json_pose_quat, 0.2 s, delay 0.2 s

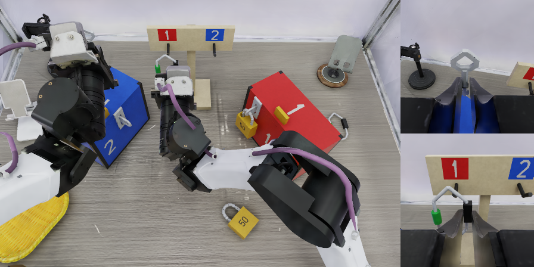R 440 37 216, 97 0 26, 0 -100 0, 10. L 426 194 290, 98 14 12, 13 -99 8, 10. Camera 5 0 720, 48 -2 -88, -1 -100 2
{"right": {"position": [0.440, 0.037, 0.216], "rotation": [0.000, 0.608, 0.000, 0.794], "gripper": 0.010}, "left": {"position": [0.426, 0.194, 0.290], "rotation": [0.021, -0.658, -0.075, -0.749], "gripper": 0.010}}

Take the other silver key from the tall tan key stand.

{"right": {"position": [0.459, 0.035, 0.213], "rotation": [-0.001, 0.609, 0.000, 0.793], "gripper": 0.000}, "left": {"position": [0.426, 0.194, 0.291], "rotation": [0.021, -0.657, -0.076, -0.750], "gripper": 0.000}}
